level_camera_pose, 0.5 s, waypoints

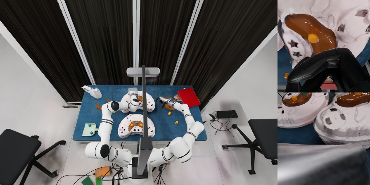R 214 1211 684, -64 72 -27, -36 3 93, 74, tips -19 82 133, -29 142 144, -35 81 101, -52 80 94, -58 82 63. L 3 1142 734, 41 91 3, -10 1 99, 56, tips 11 85 132, 24 129 148, 29 81 93, 42 77 76, 60 72 74. Camera 1278, 2 83 56, 100 -2 0
R554803421436572473464503593074t500500500i500500500m500500500r500500500l500500500 L501786434541591503490501599056t500500500i500500500m500500500r500500500l500500500

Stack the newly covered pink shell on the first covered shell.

R554803421436572473464503593080t500501500i500499500 L499786433540591509481499598034t499503497i500494499
